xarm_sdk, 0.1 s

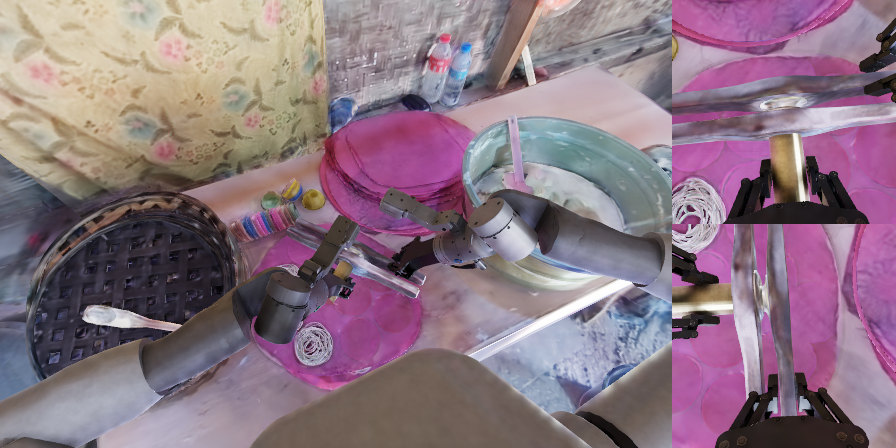R 356 -206 86, 40 33 -86, 60 -80 -2, 16. L 377 -92 67, 37 -51 -78, -81 -59 1, 34. Camera 105 32 711, 51 -22 -83, -39 -92 0
right.set_servo_cartesian([355.7, -206.3, 85.7, -178.7, -31.2, 36.6])
right.set_gripper_position(192)
left.set_servo_cartesian([377.1, -92.2, 67.3, 179.2, -39.0, -53.3])
left.set_gripper_position(400)

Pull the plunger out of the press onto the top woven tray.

right.set_servo_cartesian([367.3, -189.1, 111.6, -179.9, -32.1, 37.6])
right.set_gripper_position(0)
left.set_servo_cartesian([386.5, -73.0, 93.9, 180.0, -40.1, -53.5])
left.set_gripper_position(0)
